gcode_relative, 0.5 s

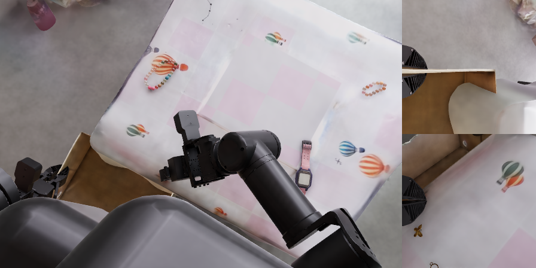R 153 133 14, -34 40 -85, 55 -65 -53, 0. L 29 407 -61, 57 0 -82, 0 -100 0, 3. Camera 150 25 981, 15 8 -99, 46 -89 0

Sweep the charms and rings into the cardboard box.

T1 G91 G1 X-23.1 Y27.3 Z-0.3 A-0.3 B-0.5 C-3.3 S0.0
T2 G91 G1 X0.0 Y0.0 Z0.0 A0.0 B0.0 C0.0 S0.0
